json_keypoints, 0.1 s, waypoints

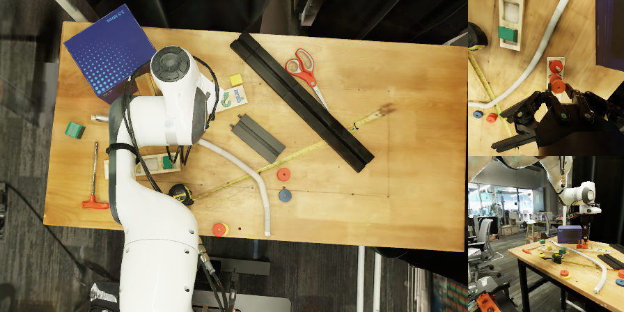R 735 80 75, 0 0 -100, 91 42 0, 35. Camera 547 -51 1023, 6 1 -100, 12 -99 0
{"arm": {"points": [734.6, 79.8, 194.5, 709.6, 68.6, 74.4, 760.0, 91.7, 74.6]}}

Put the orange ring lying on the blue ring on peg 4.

{"arm": {"points": [732.0, 80.9, 195.1, 723.0, 76.4, 75.1, 741.2, 84.7, 75.1]}}
